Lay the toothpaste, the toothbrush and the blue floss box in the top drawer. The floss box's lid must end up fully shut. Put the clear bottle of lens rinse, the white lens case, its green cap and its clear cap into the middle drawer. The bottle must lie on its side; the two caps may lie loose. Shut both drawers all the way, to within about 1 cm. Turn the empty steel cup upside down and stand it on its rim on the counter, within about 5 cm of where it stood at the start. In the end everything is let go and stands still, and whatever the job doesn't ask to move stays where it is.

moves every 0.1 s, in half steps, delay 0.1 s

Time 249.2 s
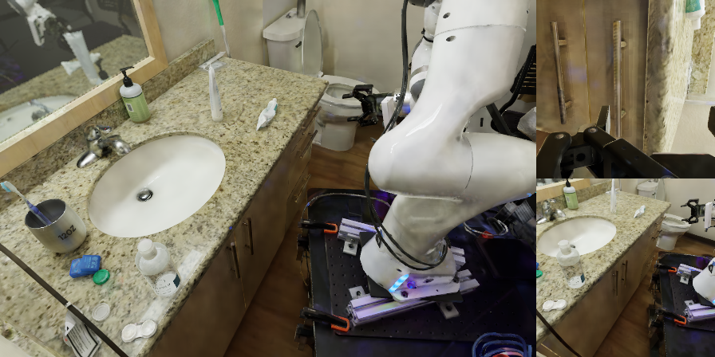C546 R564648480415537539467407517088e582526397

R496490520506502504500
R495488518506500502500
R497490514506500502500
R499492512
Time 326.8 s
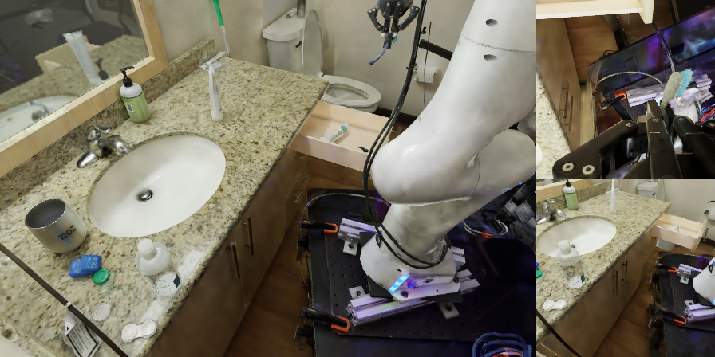C546 R578582452496589455589482457006e572504366

R510574523
R510580521
R510584523
R510584523
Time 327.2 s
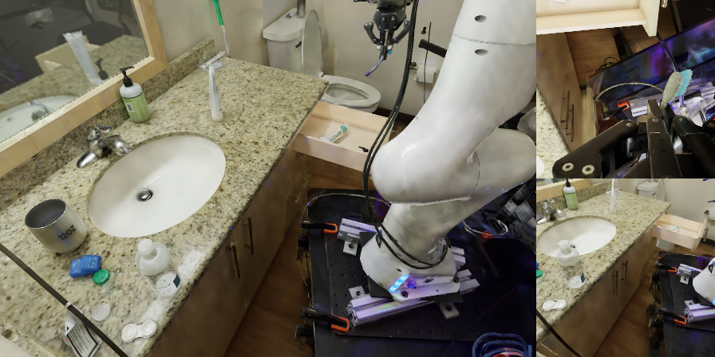C546 R579594457496589454588481456006e571507373

R512590525
R514594525
R512592523
R512594525e515524539
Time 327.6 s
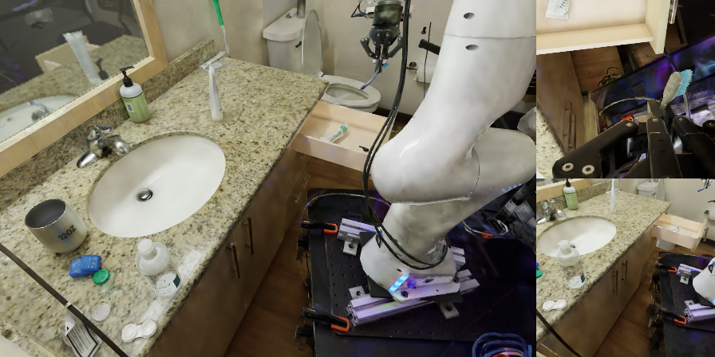C546 R580606462496589454588481456006e570510379

R512596525e519526542
R512590525
R514590527
R512590529502494500493
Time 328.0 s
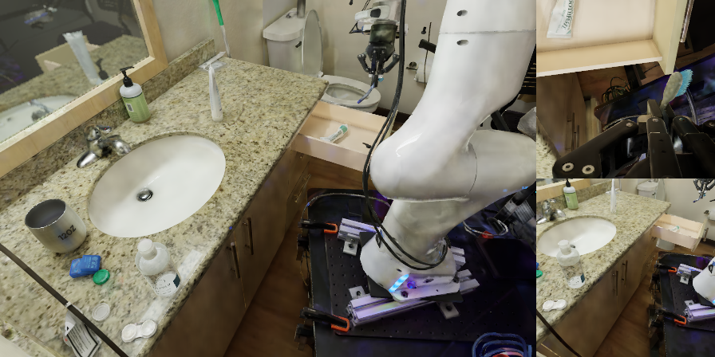C546 R582620465495589454587481455006e572515386

R509584531502494500493
R507586535502492502493e522542546
R509588539502494502493e528546548
R511586537502494502493
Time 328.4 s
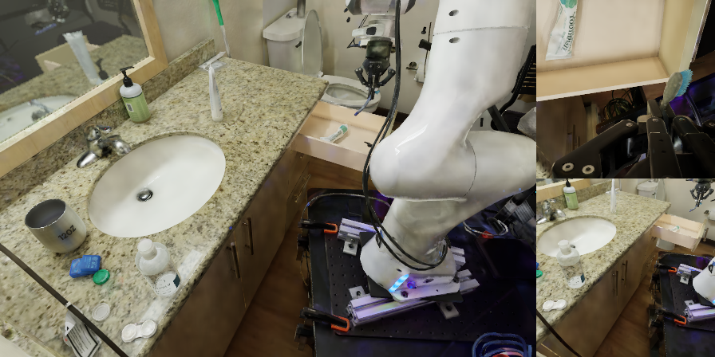C546 R582633469495588454587481455006e573520392

R519588538502494498493
R519590540502492496493
R515586539502492496493e530556545
R513588537502492496493e534560545
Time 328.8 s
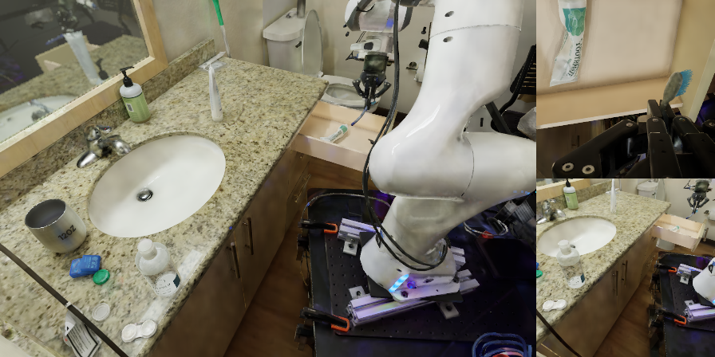C546 R584646473493588454587483454006e576528399

R515590537502494498493
R517586536
R515590533502496496493
R509594531502496496493
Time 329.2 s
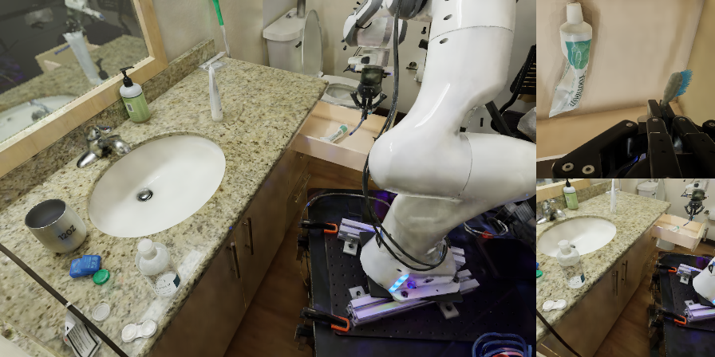C546 R585659477493588454588483455006e579536405

R506572525502494496493e532552525
R504564520502494496493e536548521
R504558518504496496493
R507552517504498496493
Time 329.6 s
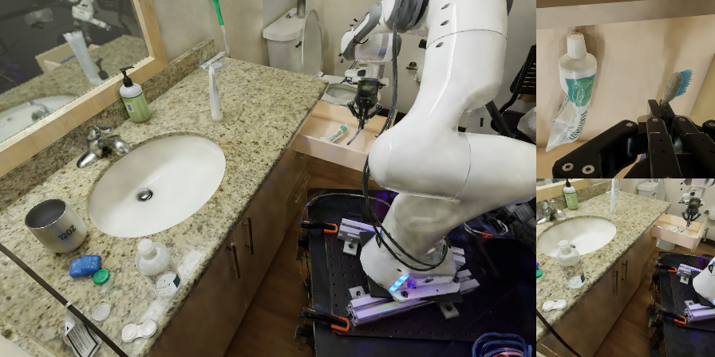C546 R586671479494588453588483456006e582544410

R505548514504498496493
R501540512502496496493
R499534512502496496493e526526506
R499526510502496494493e530522502
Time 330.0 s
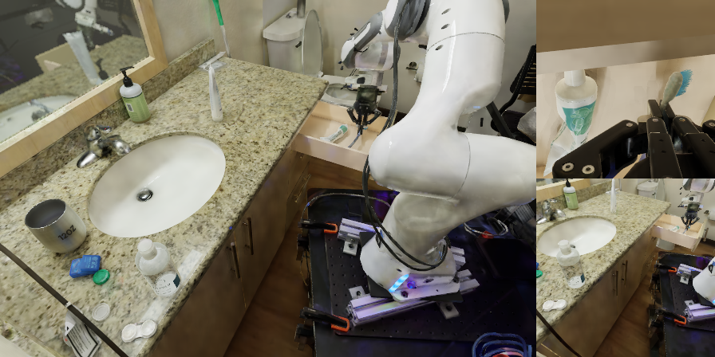C546 R586678480493588453588483456006e585549412

R501522510504496496493
R503512510504496496522
R503506510504496496522
R501502508504496496521
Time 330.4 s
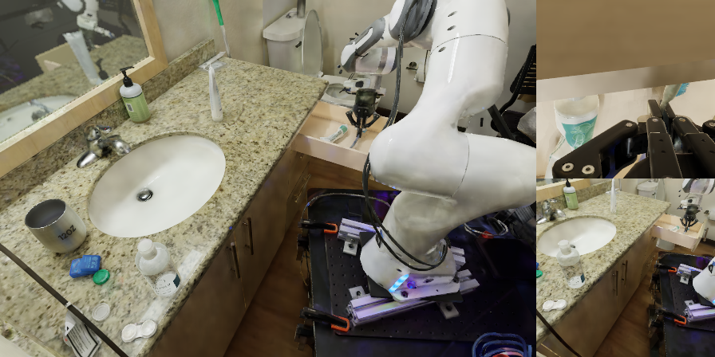C546 R586681480494588453588483456011e587552412

R497500508504496496512
R498500506504496496500
R500500504
hold
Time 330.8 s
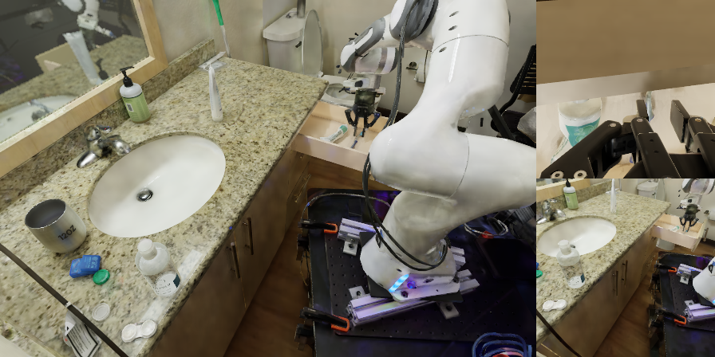C546 R586681481495589454588482457028e588552412

R502502496
R500502494
R500502494
R499500494
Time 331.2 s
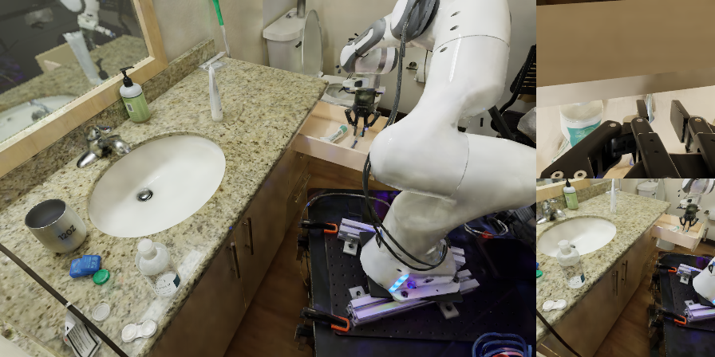C546 R587681482496589455589482457028e588552412

R498500496
R498480498
R500460498
R500428498
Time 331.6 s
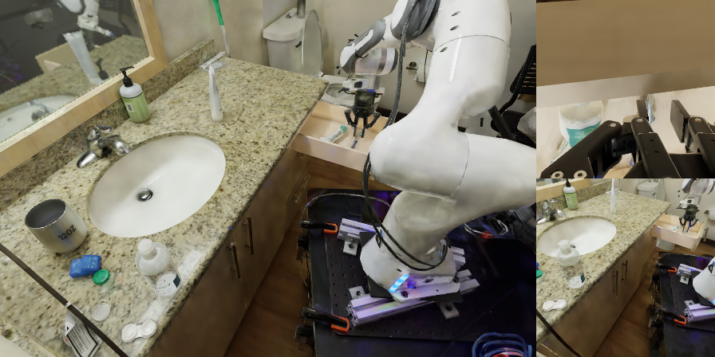C546 R586681481496589455589482457028e588552412

R502398496e510442471
R495378467496500500507e514412453
R491368441496502500507
R485392412496502502516
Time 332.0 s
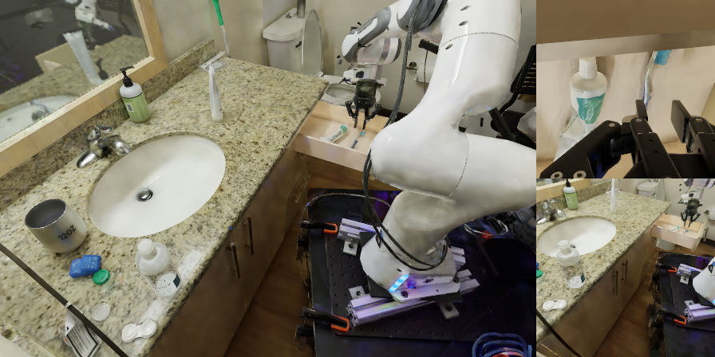C546 R586673483495590456589483457029e589548410

R483418392496502500510
R479440386496502502508
R473454385498504502511
R469456387500504504511
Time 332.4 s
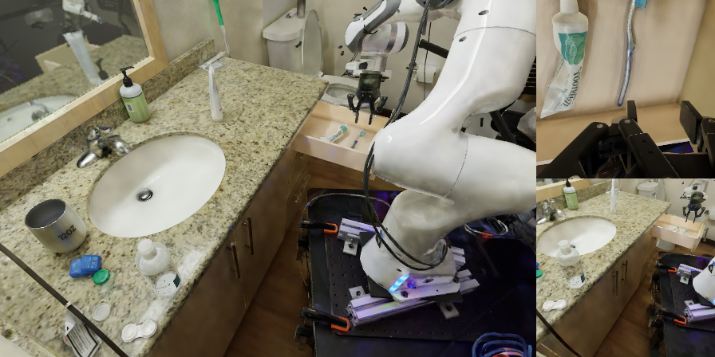C546 R583659471496589454589482457045e590533401

R471456395500506504510e494416423
R471452395502506504511e493418419
R472452397502508504510
R476454400502508504509
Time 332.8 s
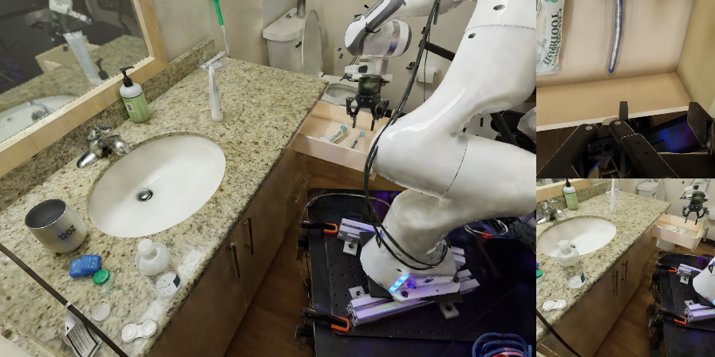C546 R579656457495588454589483457062e590523392

R474454400502508504511
R474452404502508504511
R473454410504506504510
R481460434504504504505
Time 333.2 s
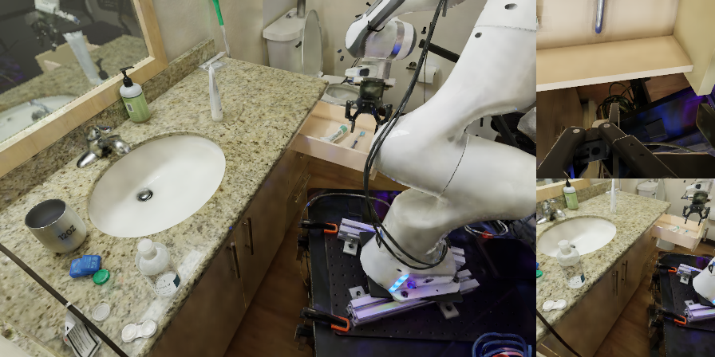C546 R576651444493588453588483455075e587515383

R485464445506504504510
R486468453505502506511
R485470459503502508509
R487472465503502508500
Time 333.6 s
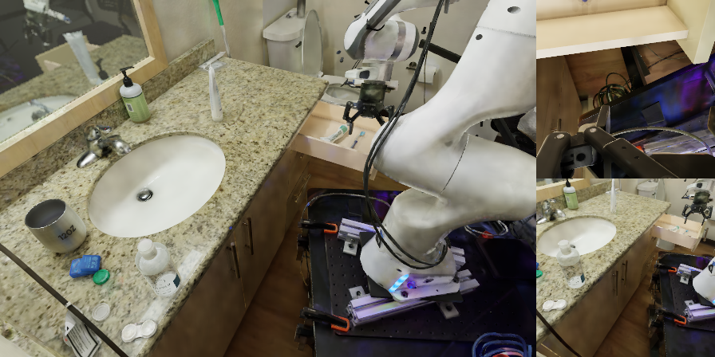C546 R574648435493588453587482453088e583509375

R488472473505500508500
R488474479505500508500
R489476483505500508500
R489476485505500508500
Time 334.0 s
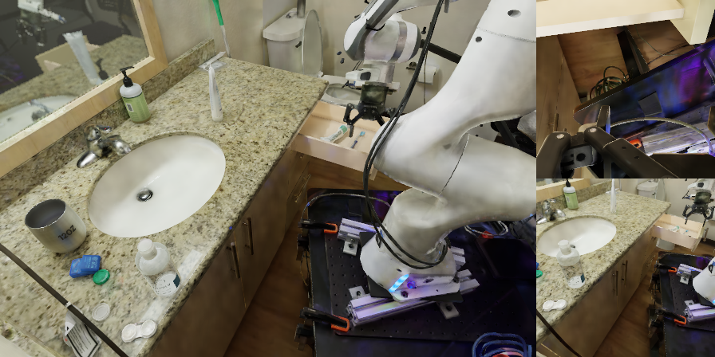C546 R573647430493588453586481453088e581507371

R489478487505500508500
R489478489505500508500
R490480495505500508500
R490480501505500510500
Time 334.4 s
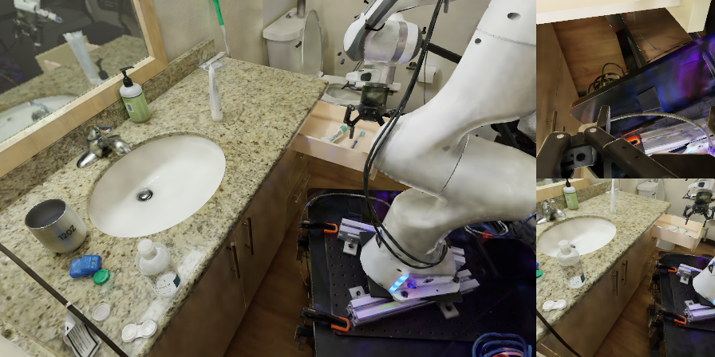C546 R572646427493588453586481453088e579506369

R492482505505500510500
R491484507505500510500
R491484507503498508500
R491484509503498508500
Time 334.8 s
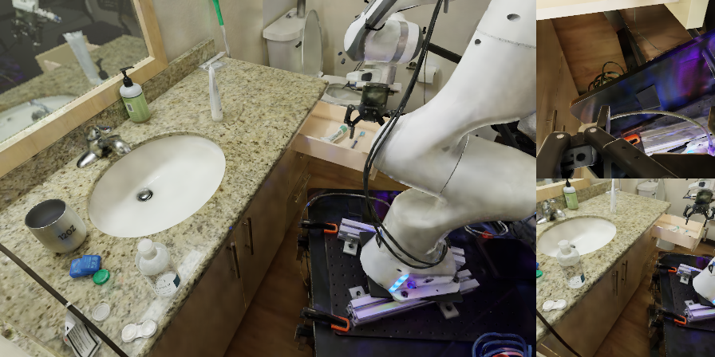C546 R572645426492588453586482452088e579505368

R493486507503498506500
R496488506
R500492502
hold
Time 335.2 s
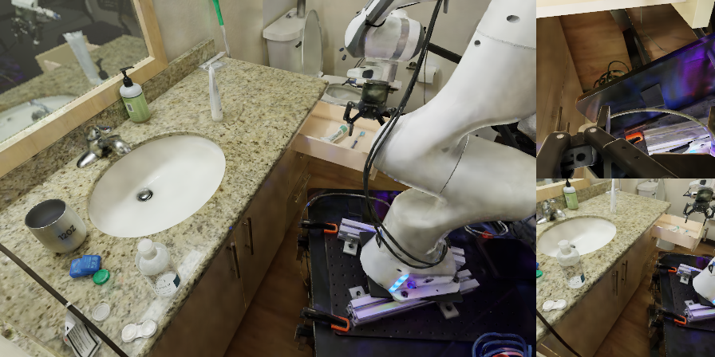C546 R571644428490589455587486453088e578505366

hold
R500502496
R500502496
hold
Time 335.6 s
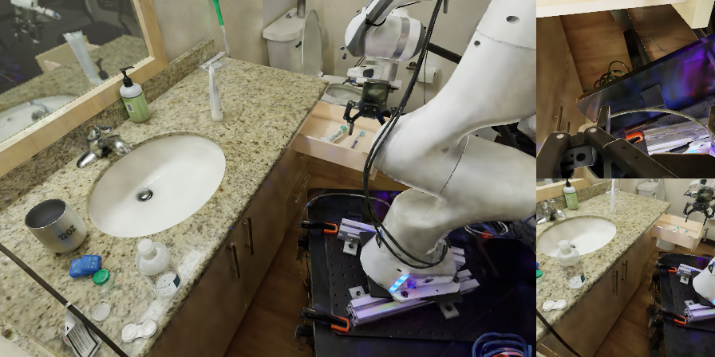C546 R571643428490589455587486453088e578504366

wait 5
R494502503500502502500e502502504
R476502504498502506500e499504508
R445500506495504510500e497506514
R409500507493506515500e494508524
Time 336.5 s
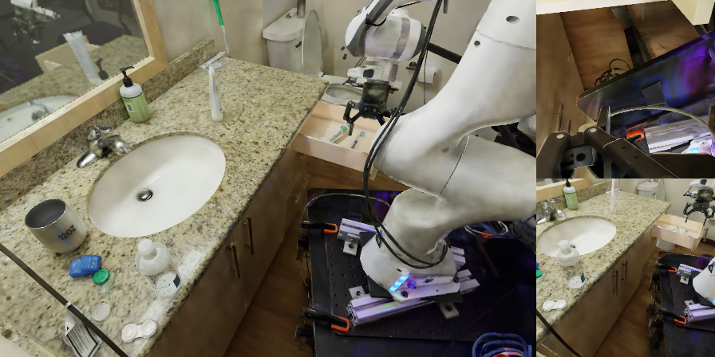C546 R570643427488588455587487452088e577505366

R373498510490506521500e489512533
R341496509486508525500e484518543
R313492507482508529500e478522552
R289488499477510532500e471526560
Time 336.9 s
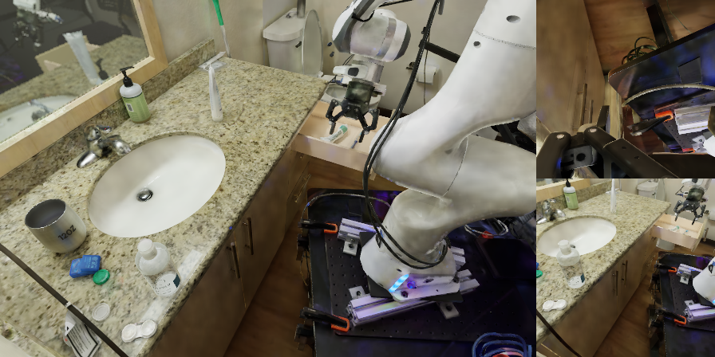C546 R552642426477584451586494449088e575505368

R272484489473512534500e461530565
R257480478469512534500e448534566
R248474467463512533500e436538567
R239470454459512533500e424542564
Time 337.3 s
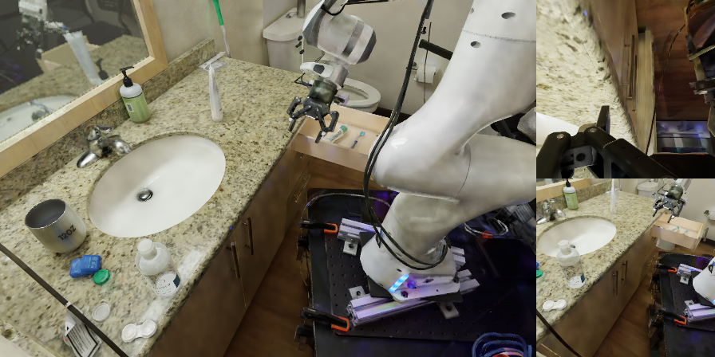C546 R517638422458572444583505445088e569508374

R236466442457512531500e411546559
R239464430456510528500e402550550
R246462419454508526500e390552539
R253462407454506524500e383554528
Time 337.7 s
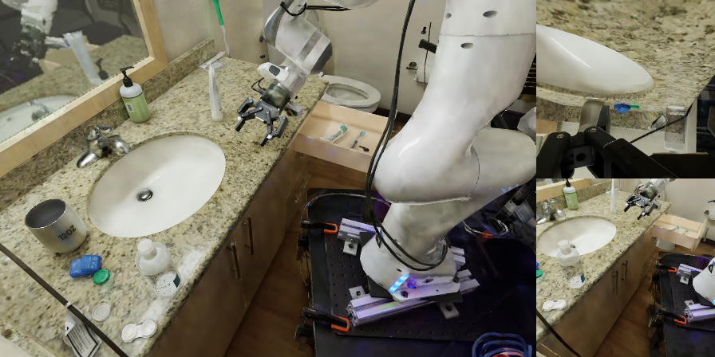C546 R476630412443550435578510439088e557513380

R263464400454504520500e380554514
R278466393456504518500e377556502
R294468389458502517500e380556490
R313472388461500513500e383554478
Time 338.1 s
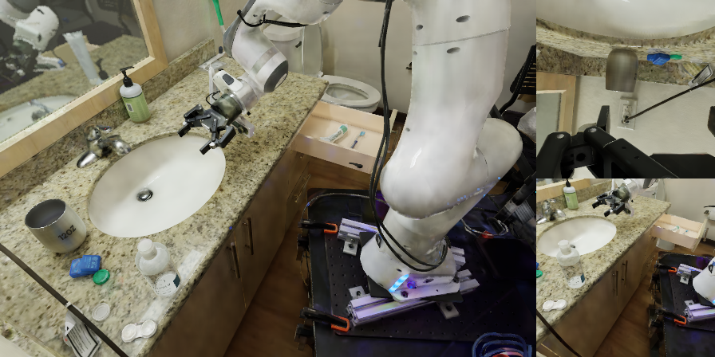C546 R440621395434525429575509434088e541518380

R332476390463500511500e392552471
R350480393467498509500e400550466
R372486399469498506500e411548463
R393492409474496504500e421544461
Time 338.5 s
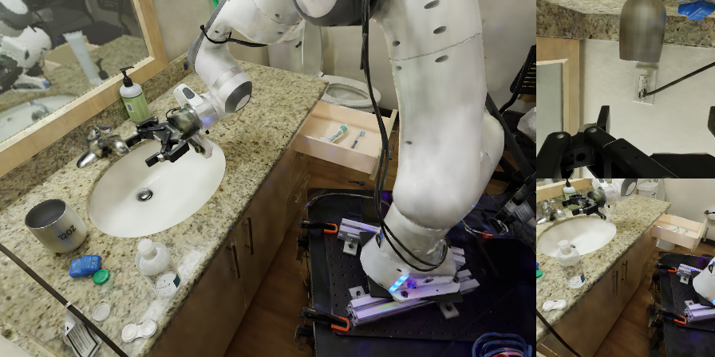C546 R414614377431505427573506432088e527523375

R414498423478496502500e435540467
R437504441482496499500e446534471
R457510460486496497500e461528483
R478516480491496493500e473522492
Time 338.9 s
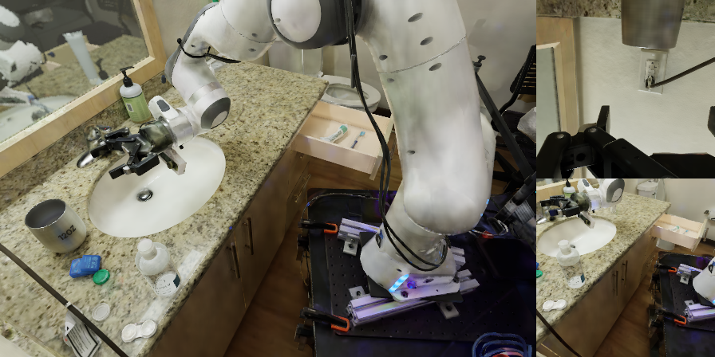C546 R402610366431495427572504431088e519527369

R489518491493496491500
R494520496495496492500
R497520494495494492500
R495520492495494492500
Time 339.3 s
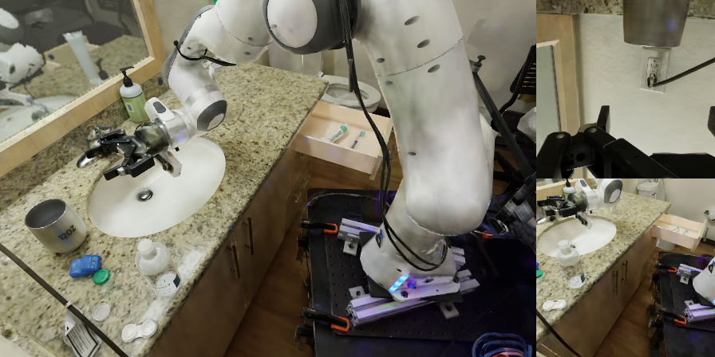C546 R400610365431494428572504431088e518527368

R495522490495494492500
R495520490495494492500
R497516490497496494500
R499510494
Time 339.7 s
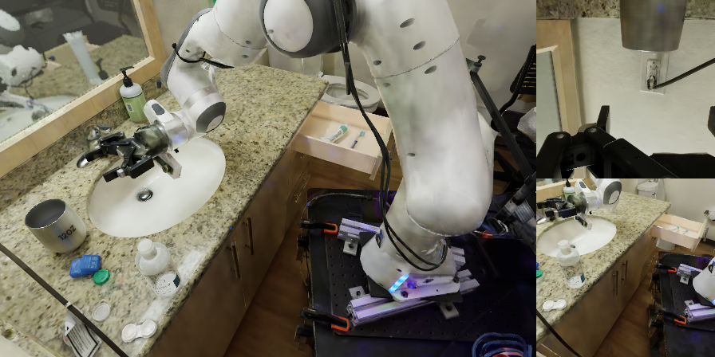C546 R400612364432494427573500432088e517529368

hold
R504498502
R504496502
R506496500
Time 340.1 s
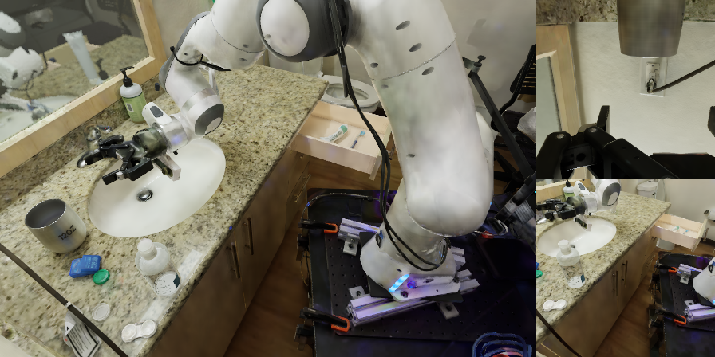C546 R399613364433494426574499432088e516530368

R504498498
R504498496
R504498498
R504498498
R504496498
R504496498
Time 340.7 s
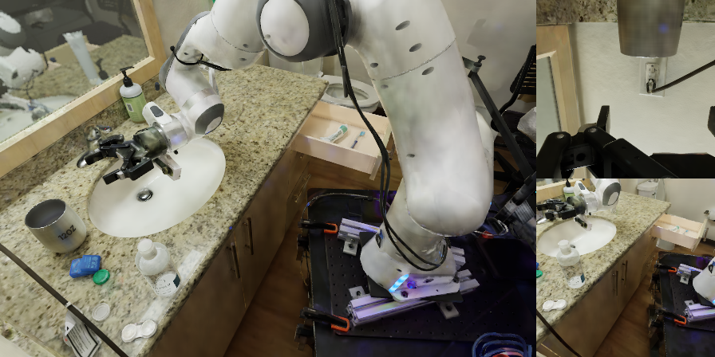C546 R399613364433494426574499433088e516530368

R502496500
R502496500
R502496500
hold
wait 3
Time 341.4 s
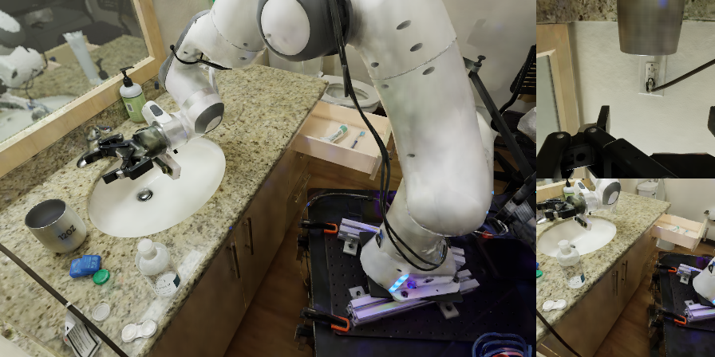C546 R399612364433494426574499433088e516530368

hold
R493514489
R484524477
R467542461
R450560450
R447560456
R432556452504504504500
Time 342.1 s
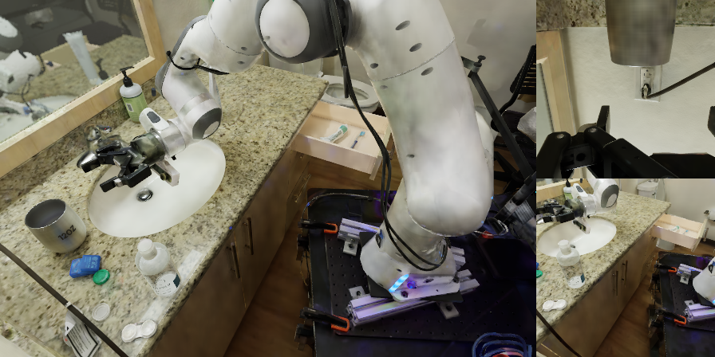C546 R399615359434495425575498434088e515530368

R420550449503504506500
R425540460503506506500
R420532453503506506500
R418526451503506506500
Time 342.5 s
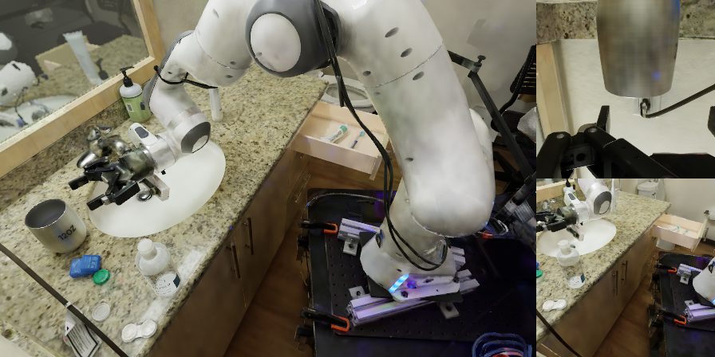C546 R392620350434495425575497434088e510534366

R429522464503506506500
R433526464503506506500
R436528469501506506500
R442530475502506504500
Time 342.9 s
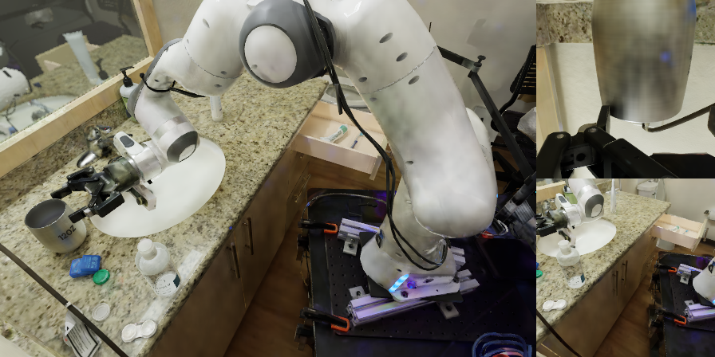C546 R386621344434495425576498435088e508537363

R451538484502506504500e465546481
R459544491502506504500e465548483
R464548495502506504500
R470540500502504504500
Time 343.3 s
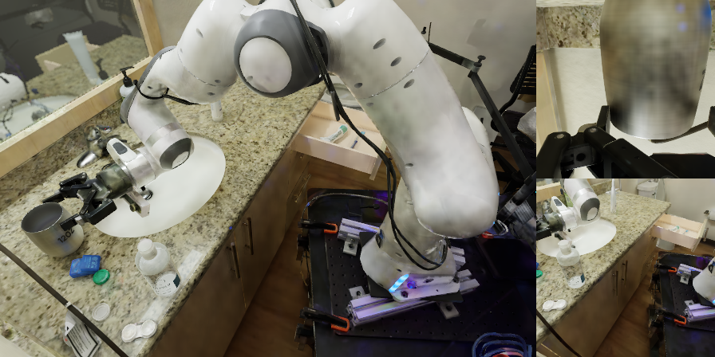C546 R382623340434495425575497434088e505540362

R472538502501504506500
R474534502503504506500
R474534502503504506500
R474534500503504506500
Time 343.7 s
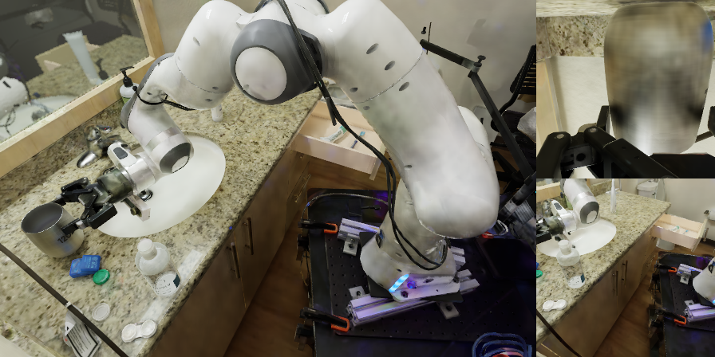C546 R381626340434496425575497434088e504542362

R476536500503504506500
R476532500503504506500
R476526500501504506500
R476522500501504508500
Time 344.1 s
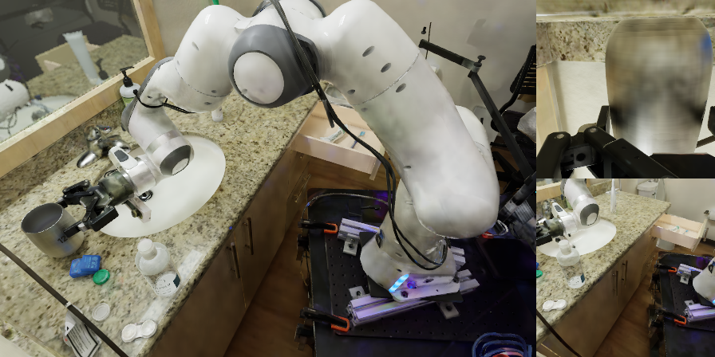C546 R381629340434496425575497434088e503543362

R476518500501504508500
R478516500503504508500
R478516500501504508500
R482516499501502506500
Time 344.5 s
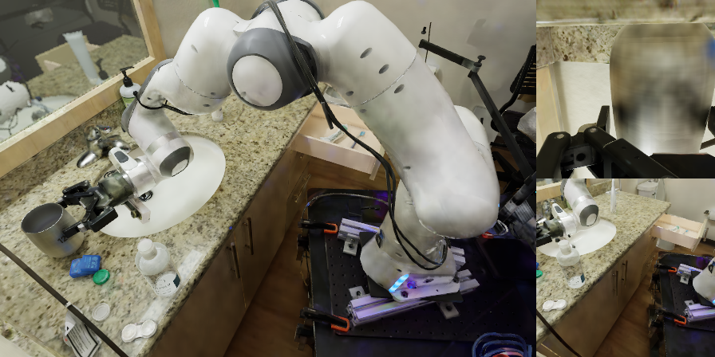C546 R380630340433495426574498433088e502545362

R488512497
R494508500
R498500504
R500496504
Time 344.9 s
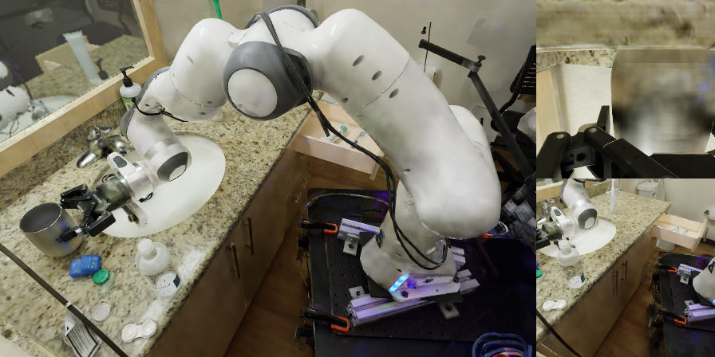C546 R378632340433494426574500433088e501547361

R502494504
R502496502
R504496500
R504496498
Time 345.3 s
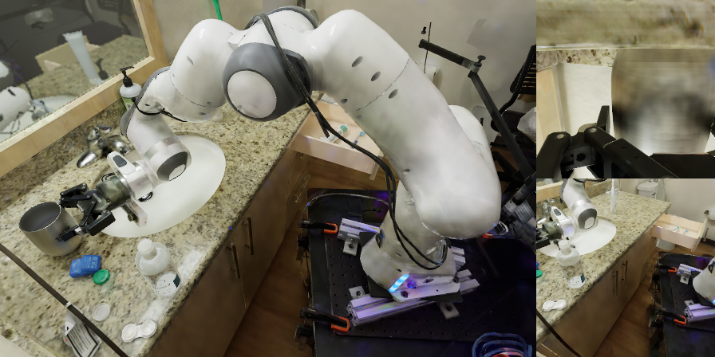C546 R378632340433494426574500433088e501548361

R504496498
R504496498
R504496498
R504496500
R504496500
R504496500
R504496500
R504498500
R504498500
R504498498
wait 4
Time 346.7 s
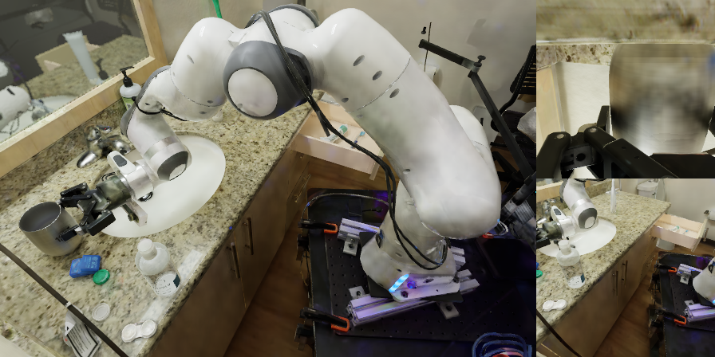C546 R378631340433494426574500433088e501547361

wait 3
R496500500
R492500497
R490502495
R486502495
R485502493
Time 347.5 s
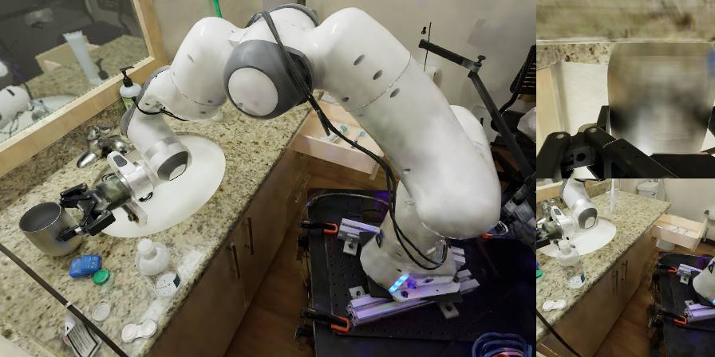C546 R378631340433494426574500433088e501547361

R483502493
R482504495
R484504497
R484506501
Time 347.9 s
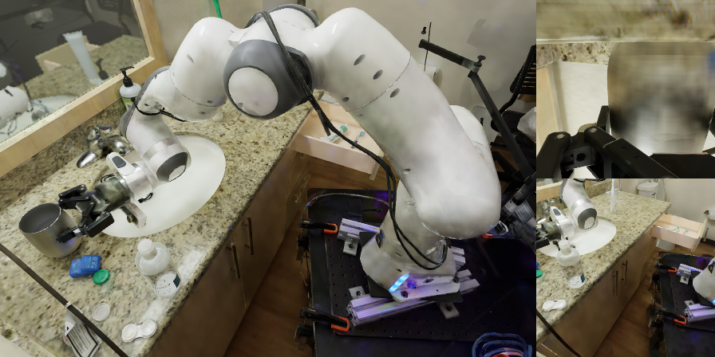C546 R378631339433493426574499433088e501547361

R484506501
R484506501
R484506501
R488506499
R490508499
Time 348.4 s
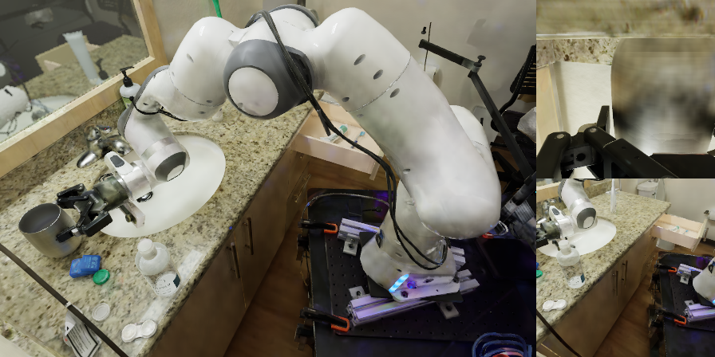C546 R377630339433494426574500433088e501547361

R494508498
R496508500
R498508500
R498504502
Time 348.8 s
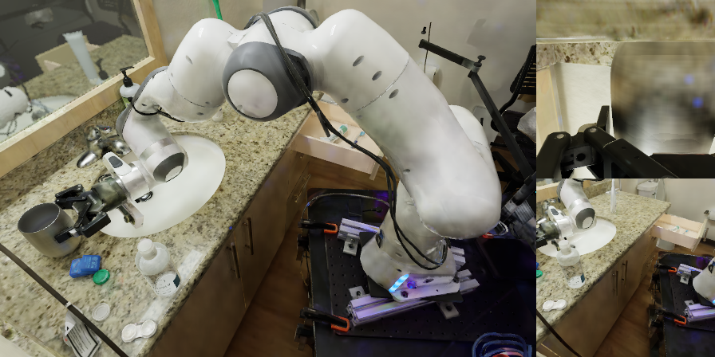C546 R376631338433494426574500433088e500548360

hold
hold
hold
hold
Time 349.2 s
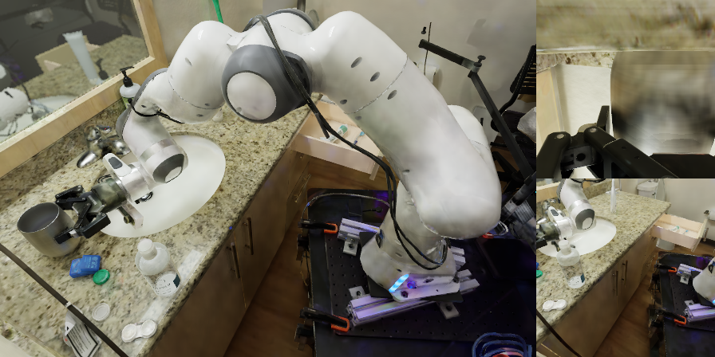C546 R376632338433494426574500433088e500548360

hold
R502500498
R500500496
R500498494
R499498494
R499498494500500500460
R500500496500500500460
R500500498500500500460
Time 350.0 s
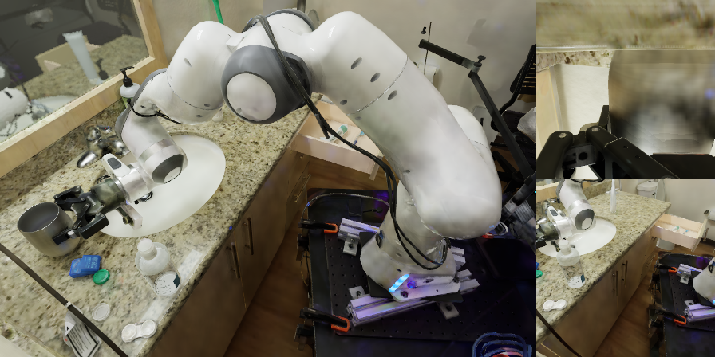C546 R376631338433494426574500433085e500548360

R500500500500500500460
R500500500500500500460
R500500500500500500460
hold
